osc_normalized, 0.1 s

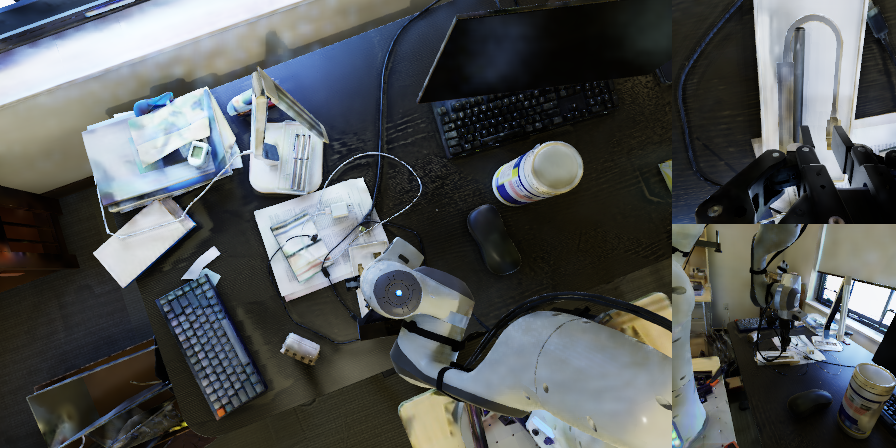R 430 271 62, 3 1 -100, 23 97 2, 23. Camera 498 333 1048, 8 -3 -100, -39 -92 0

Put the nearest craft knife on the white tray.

[0.143, 0.079, 0.015, -0.026, -0.063, -0.032, 0.51]
